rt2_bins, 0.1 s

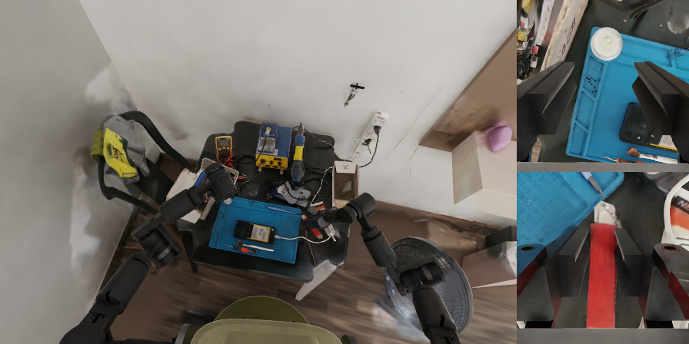R 499 -163 30, 24 22 -95, 66 -75 -1, 20. L 549 183 126, 17 2 -99, 9 -100 0, 46. Camera 79 26 1257, 46 2 -89, 6 -100 1

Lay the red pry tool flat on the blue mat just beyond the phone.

0 128 129 131 128 128 133 198 128 128 128 128 128 128 102
